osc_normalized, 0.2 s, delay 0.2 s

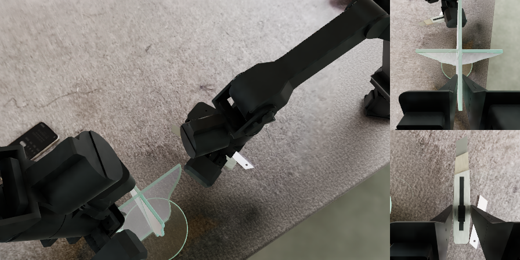R 83 -26 36, 29 11 -95, 42 -91 2, 24. L 1 198 188, 7 -42 -91, -99 -17 0, 3. Camera -185 172 664, 46 -26 -85, -49 -87 0

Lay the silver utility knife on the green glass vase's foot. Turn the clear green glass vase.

[-0.073, -0.013, 0.001, -0.001, 0.000, 0.095, 1.00, -0.013, -0.004, 0.000, 0.004, 0.006, 0.078, 1.00]
